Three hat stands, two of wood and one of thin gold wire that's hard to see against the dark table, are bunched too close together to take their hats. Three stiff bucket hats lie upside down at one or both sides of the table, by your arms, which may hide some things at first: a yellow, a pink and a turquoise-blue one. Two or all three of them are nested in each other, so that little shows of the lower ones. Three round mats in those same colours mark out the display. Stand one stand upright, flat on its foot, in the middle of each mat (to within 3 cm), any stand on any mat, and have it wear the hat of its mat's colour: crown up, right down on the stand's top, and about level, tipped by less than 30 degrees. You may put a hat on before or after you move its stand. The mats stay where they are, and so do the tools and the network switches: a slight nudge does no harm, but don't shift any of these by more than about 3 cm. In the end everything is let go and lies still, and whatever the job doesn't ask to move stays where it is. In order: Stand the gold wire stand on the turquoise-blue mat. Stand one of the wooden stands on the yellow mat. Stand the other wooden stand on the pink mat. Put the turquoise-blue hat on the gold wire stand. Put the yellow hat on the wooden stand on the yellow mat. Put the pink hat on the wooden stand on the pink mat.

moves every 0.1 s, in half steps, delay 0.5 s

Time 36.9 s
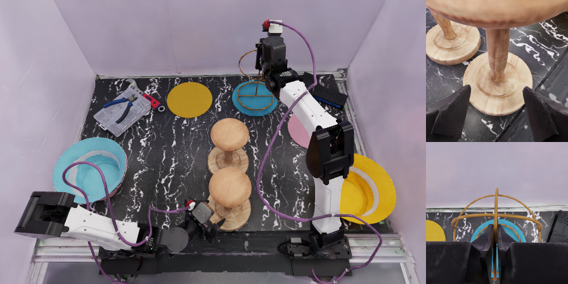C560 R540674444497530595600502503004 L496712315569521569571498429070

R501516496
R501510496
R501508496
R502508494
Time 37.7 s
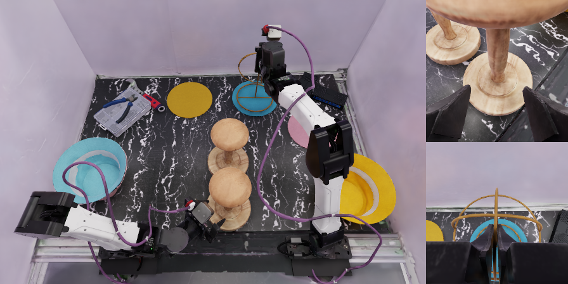C560 R540678445497529596600502503004 L496712315569521569571498429070

R500508493
R502508494
R502508494
R501508496
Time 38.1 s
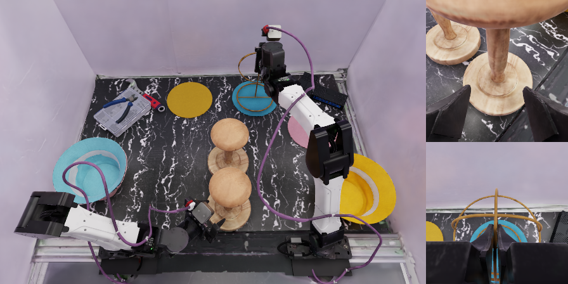C560 R540678445497528596600502503004 L496712315569521569571498429070

R501508496
R501508496496500499540 L506500505502500497500
R501508496496500499540 L513502509504500495500
R501508496496500499540 L521504515506500492500
R498512499496500499510 L524504518508502493500
R499516502496500499506 L526496522508500489500
R499514502 L529488521509502484500
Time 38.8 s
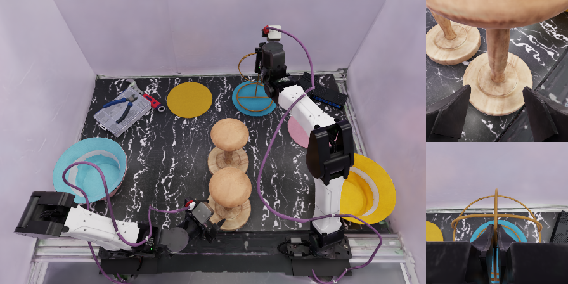C560 R540678445497528596600502503006 L496712315569521569571497429070

R501504491 L529484521510502483500
R501496481 L528486523510502483500
R502488467 L530482524510502483500
R503474458 L529480521509502481500
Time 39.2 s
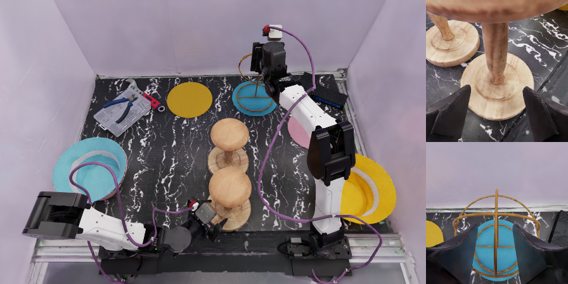C560 R541677444497528596600502503049 L498715316569520569571499429070

R504464461 L524478518507502483500
R499464467 L522476514507502483500
R496476472 L521476513506502485500
R490492476 L519480511507502488500
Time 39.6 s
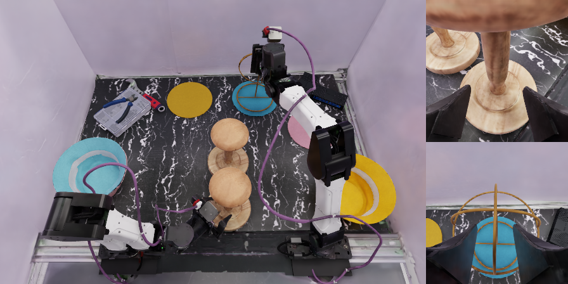C560 R541679443497530595600501503050 L502716319570515570571499430070

R492500477 L516482512505502489500
R493498480 L517480510505502489500
R494492478 L517482510504502491500
R495488479 L517484510504502491500
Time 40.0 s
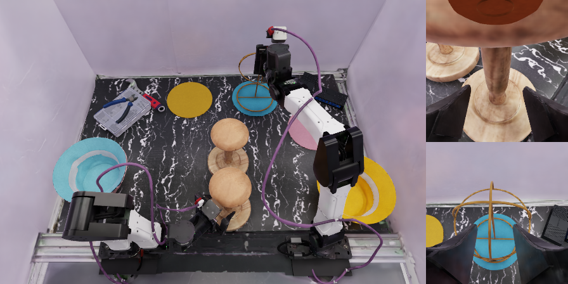C560 R543673437497529596600501502050 L504716322570510570571498430070

R493490482 L516484509505502494500
R493494490 L515484506503502492500
R494500495 L514482505503502492500
R492504497 L514484505503500492500
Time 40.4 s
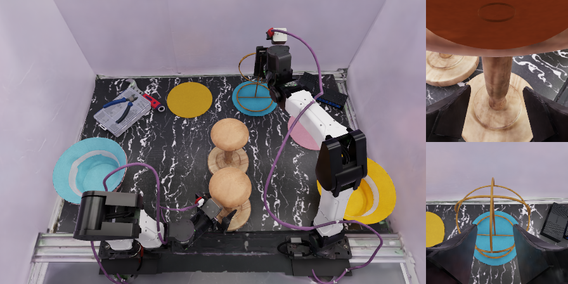C560 R543673434497530595600501503050 L505716323571507570571497429070

R492504497 L514486505
R492504497 L512488504
R494504498 L510486503
R496502499 L506490502
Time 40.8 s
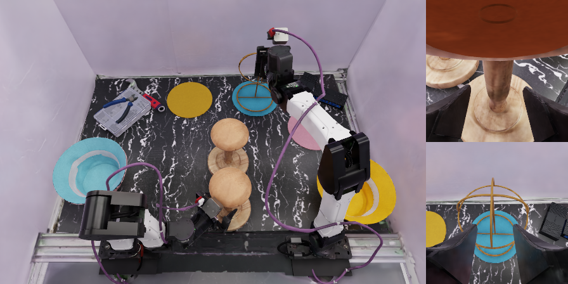C560 R543671432497529596600501503050 L506716323571506570570497429070

L503496500
hold
hold
hold
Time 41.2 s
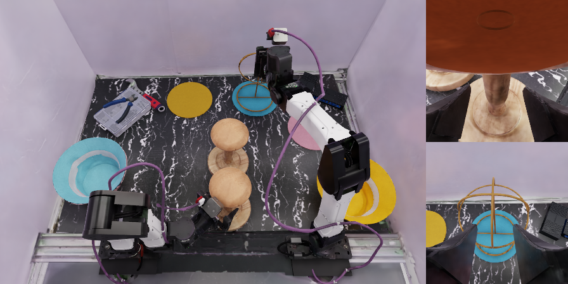C560 R542671432497529596600501503050 L507715324571504570570497429070

L500502500499500502460
L500502500499500502460
L500502500499500502460
L500504500499502502467
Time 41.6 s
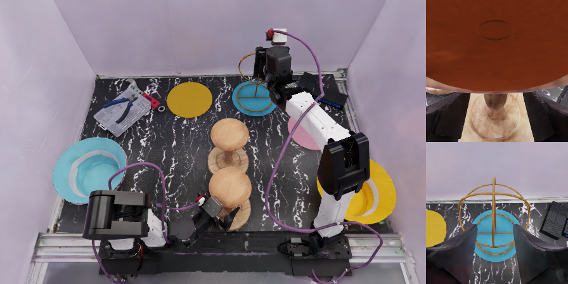C560 R542671432497529596600501502050 L507714324571503570570496429070

L501504498499502502470
L500504497499502502470
L498490499499502502470
L498478499
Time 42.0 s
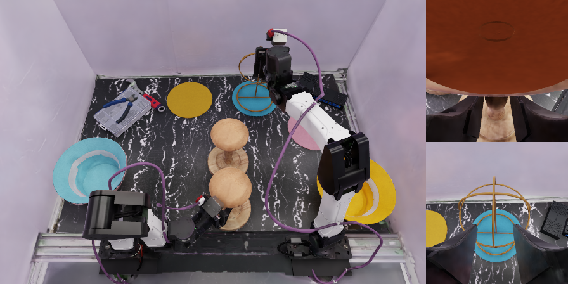C560 R542671432497529596600501502050 L507714324571503570571496429032

L498460499
L500444500
L503428502
L508414503503498490490
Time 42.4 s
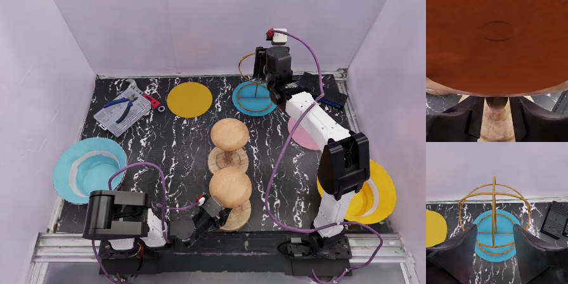C560 R542671432497529596600501502050 L507714324571503570571496429031

L511418505502496484490
L512426507503496480490
L512440507503496480490
L512444507502496477490
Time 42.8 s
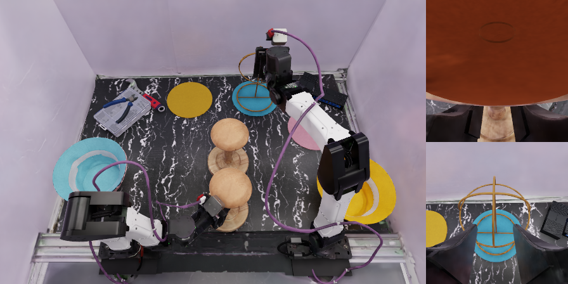C560 R542671432497529596600501502050 L506712323572509569569500428031

L514436505503496472490
L515428506502496470490
L515428506502496470490
L512432507502496470490
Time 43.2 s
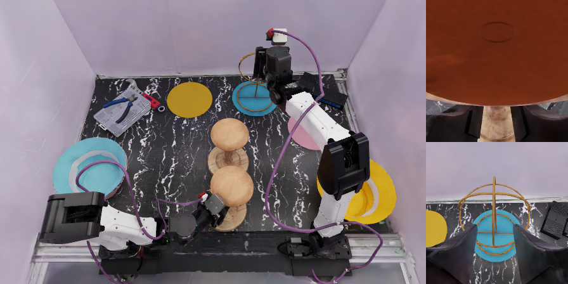C560 R542671432497529596600501502050 L506709323572512569569504427031

L508444506502496474490
L504460505503496480490
L502474504501496486490
L503480502501498488490
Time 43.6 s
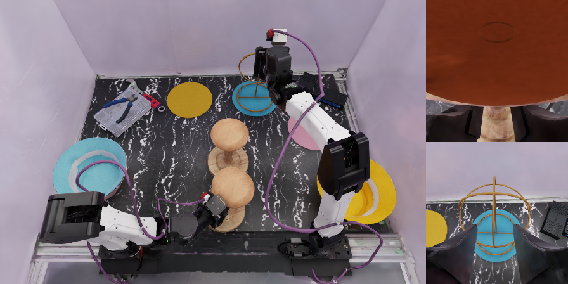C560 R542671432497529596600501502050 L506710323572514568568505427031

L503488500502500494490
L504496498
L502504497
L502508497
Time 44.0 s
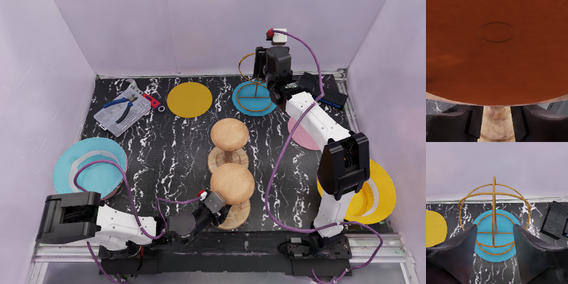C560 R542671432497529596600501502050 L507704324572507569569499428031

L501510498
L501510498
L501510498
L501510498
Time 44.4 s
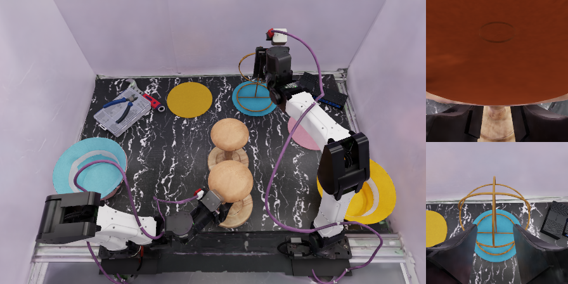C560 R542671432497529596600501502050 L507701324571503570570496429031

L501510498
L501510498
L498508499
L498504499
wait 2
L480496517499496502490
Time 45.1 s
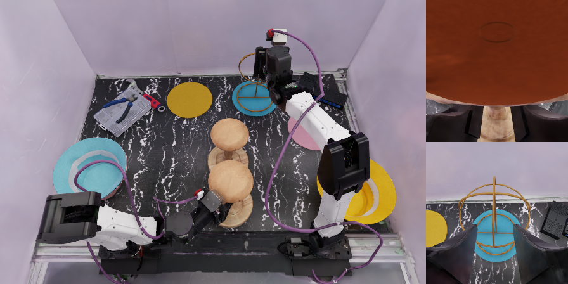C560 R542671432497529596600501502050 L507701324571503570570496429031

L459490537499490502490
L437486556500486500490
L423484565500482500490
L422500560500484503490
L424524553497488510490
L426538550497490515490
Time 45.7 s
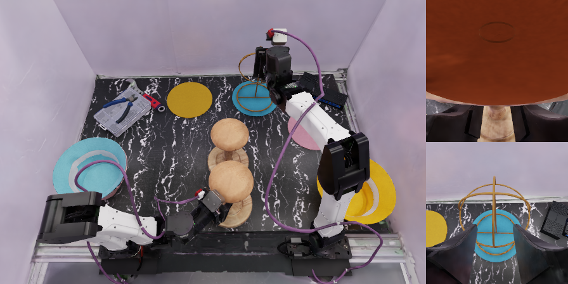C560 R542671432497529596600501502050 L507702325571504570571497429031

L428542551495490516490
L446538533496494512490
L454530536496496509490
L457526543496496509490
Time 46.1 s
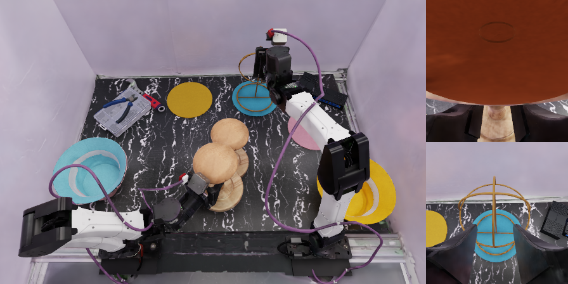C560 R542671432497529596600501502050 L497694336562498579578493438031

L460522545497496508490
L458510558496492505490
L468498561499494502490
L484494550
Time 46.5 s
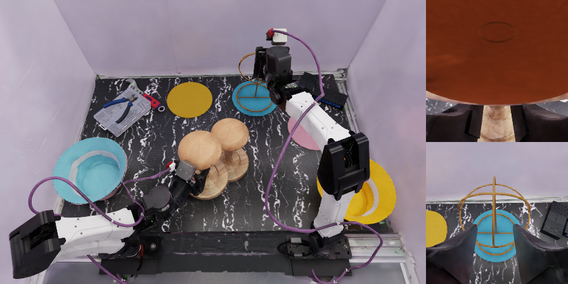C560 R542671432497529596600501502050 L486695346554500584584495447031

L490480562501498498490
L498462568505500496490
L503454564508500493490
L499450573510498493490
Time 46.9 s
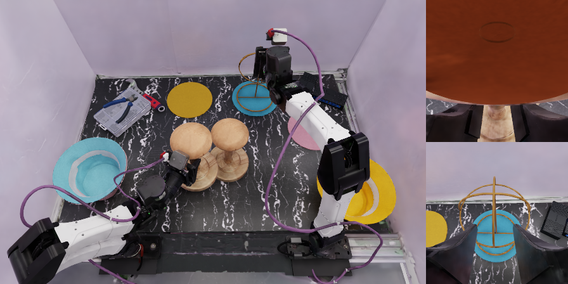C560 R542671432497529596600501502050 L478697354547504588588497453031

L499450576511498491490
L501448577511498491490
L500442584514498491490
L502438586517498490490
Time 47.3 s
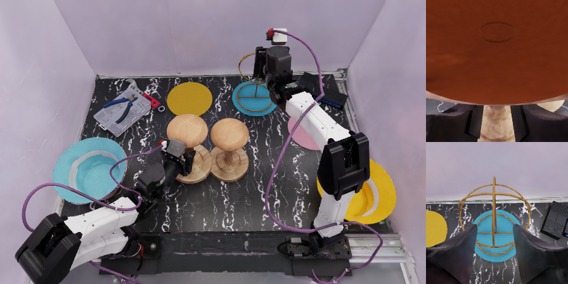C560 R542671432497529596600501502050 L474699366542510590591498458031

L503436594517498490490
L504442572517500490490
L501446573517500490490
L502448576519500491490
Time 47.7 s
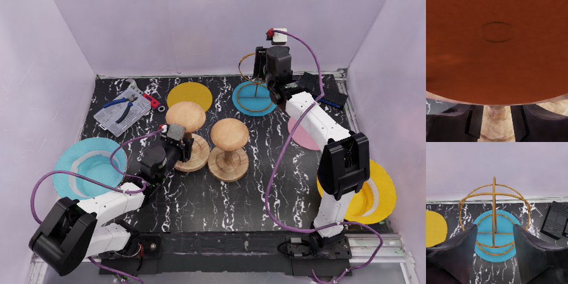C560 R542671432497529596600501502050 L472699375539513591592498461031

L502448593518498493490
L500448574518498493490
L497448575518498493490
L497450575518500493490
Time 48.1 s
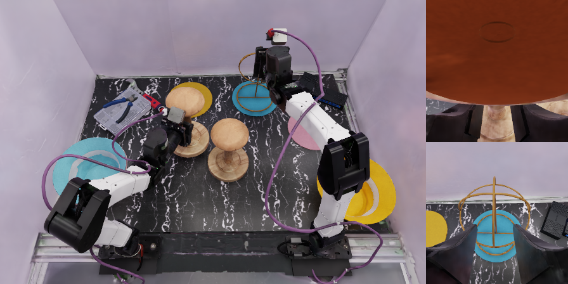C560 R542671432497529596600501502050 L472697388537513592593497463031

L499452593518500493490
L497456575516498495490
L496460574515498493490
L497460575515500493490
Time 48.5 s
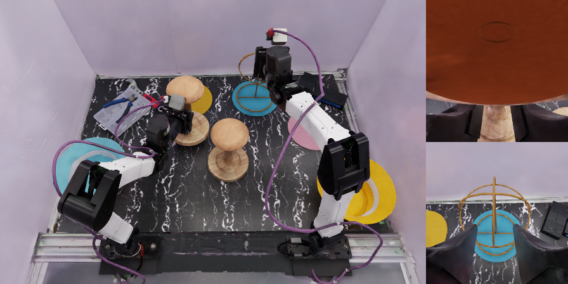C560 R542671432497529596600501502050 L471697399535512593594497465031

L499458593516500495490
L496462574514498495490
L494474570512498497490
L495482571510498497490
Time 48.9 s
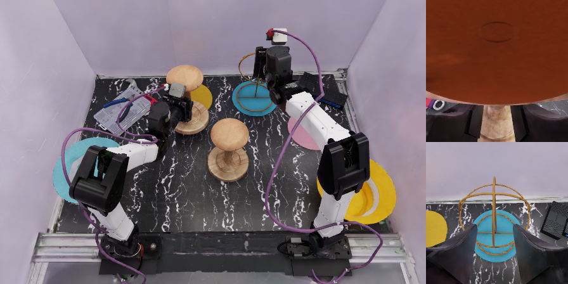C560 R542671432497529596600501502050 L471696411533511594594497467031

L496486586510498497490
L494486570510498497490
L490500562507498498490
L490510562507500498490
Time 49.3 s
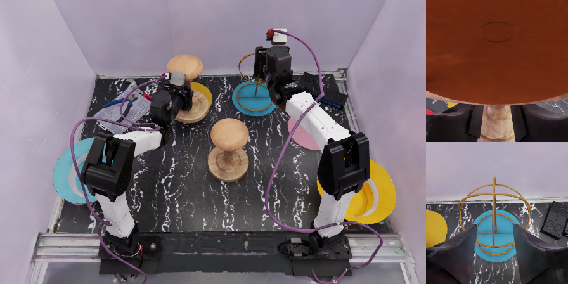C560 R542671432497529596600501502050 L470696423532509594595496468031

L495512571508500499490
L495520558510500497490
L495522538510500497490
L498510523511500498490
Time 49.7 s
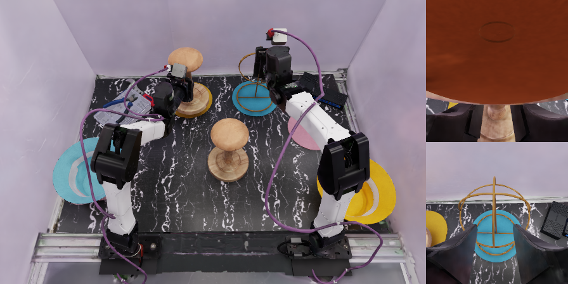C560 R542671432497529596600501502050 L470698434530508595595496470031

L500484520515502496490
L501476516518502496490
L501482513515502496490
L500486510514502495490
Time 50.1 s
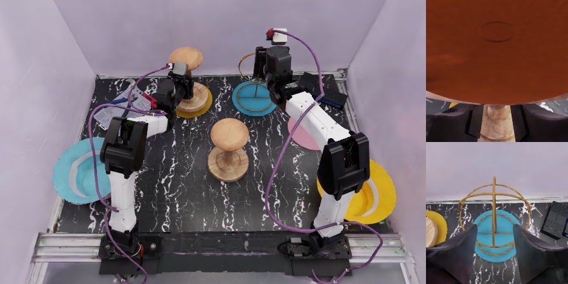C560 R542671432497529596600501502050 L469707443529510595596496471031

L500492507512502497490
L498496506510502497490
L498502506510500497490
L496506505507500498490
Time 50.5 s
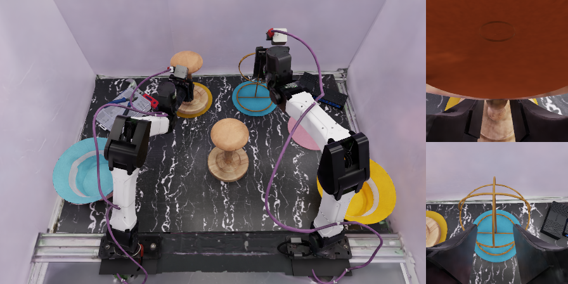C560 R542671432497529596600501502050 L469712445529510595596496471031

L498506503
L496504502
L497504500
L497504500
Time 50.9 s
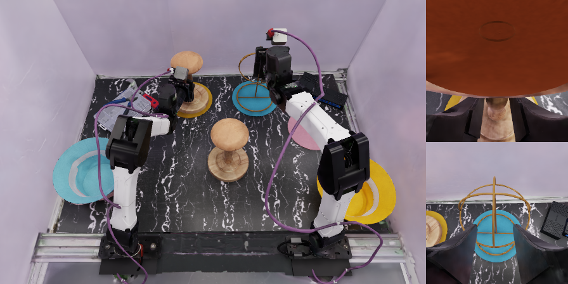C560 R542671432497529596600501502050 L469712446529507595596496471031

L496502502
L497504500
L497504500
L497502500
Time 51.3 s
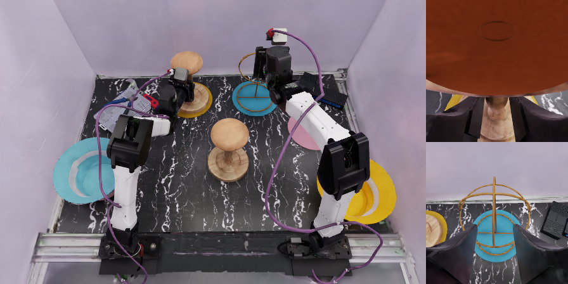C560 R542671432497529596600501502050 L469713446529505595596496471031

L497502500
hold
hold
hold
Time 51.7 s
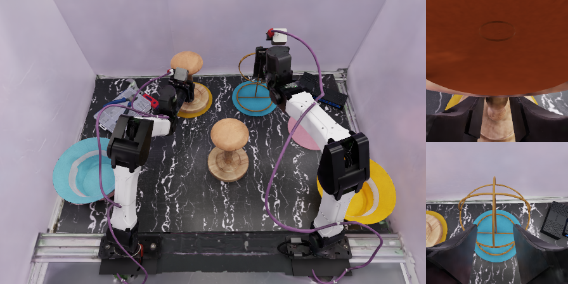C560 R542671432497529596600501502050 L469713446529504596596496471031

hold
hold
R500502500500500500520 L498502499500500500534
R500502500500500500520 L497502500500500500534
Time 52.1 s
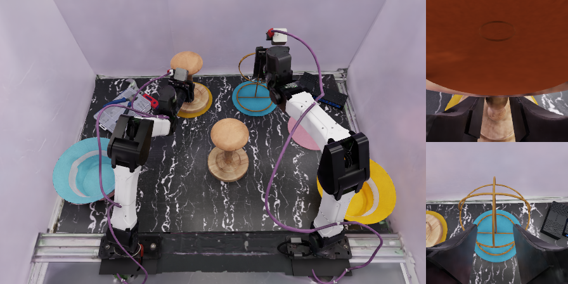C560 R542671432497529596600501502050 L469713446530504595595496470031

R500502500500500500515 L498502499500500500532
L500520497490500503500
L502532494486502505500
L505534494485502504500
L505534494485502504500
L504530495488502503500
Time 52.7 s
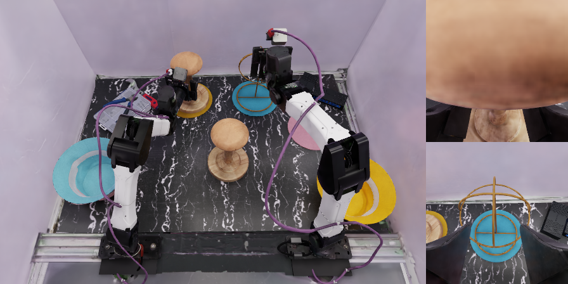C560 R542671432497529596600501502069 L469710447529498596596497471062

L504522495490502503500
L496512478488500503500
L489502457485500504500
R492498477 L479494430478500506500
